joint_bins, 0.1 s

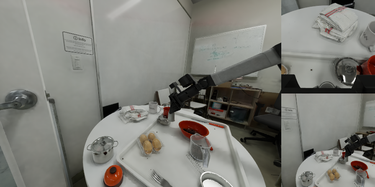R joints -4 141 109 -11 -11 -8, 611 -19 144, 73 14 -67, 17 -99 -2, 33. Camera 411 535 400, 62 -74 -25, -76 -64 2

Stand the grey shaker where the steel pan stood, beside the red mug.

123 130 136 120 125 126 69
